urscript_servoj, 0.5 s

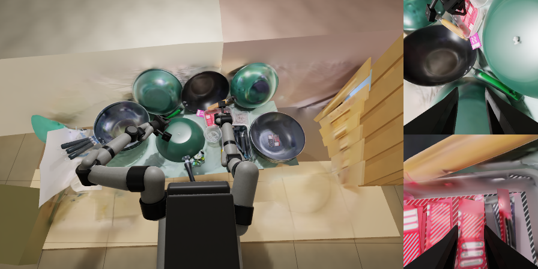R joints -19 -6 2 -63 -1 46 -3, 624 -155 31, 58 6 -81, 7 -100 -3, 30. L joints -47 67 -64 -103 -32 -18 -6, 481 159 220, 55 -61 -58, -39 43 -82, 32. Camera -157 -1 1313, 46 -2 -89, -2 -100 1
servoj([-0.3317, -0.1021, 0.0358, -1.0947, -0.0224, 0.8085, -0.0596]) # right
rq_move(170) # right
servoj([-0.8140, 1.1680, -1.1083, -1.7975, -0.5564, -0.3132, -0.1132]) # left
rq_move(165) # left

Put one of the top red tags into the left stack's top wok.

servoj([-0.2965, -0.0803, 0.0114, -1.2624, 0.0064, 0.9389, -0.0451]) # right
rq_move(182) # right
